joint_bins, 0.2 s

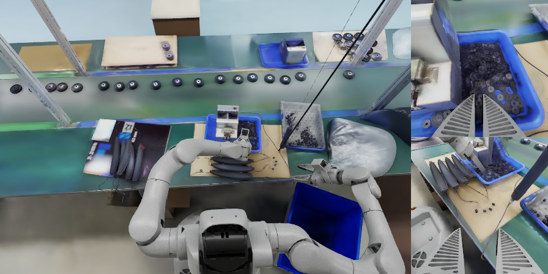R joints -110 -63 50 -104 31 -19 62, 364 -428 100, 40 49 -77, 77 -64 0, 69. L joints -39 -10 128 -71 -150 0 45, 588 -176 26, 54 -15 -83, -27 -96 0, 12. Camera -95 39 1341, 49 0 -87, -4 -100 -2

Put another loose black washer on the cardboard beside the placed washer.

128 128 128 128 128 128 128 148 128 128 128 128 128 128 128 23
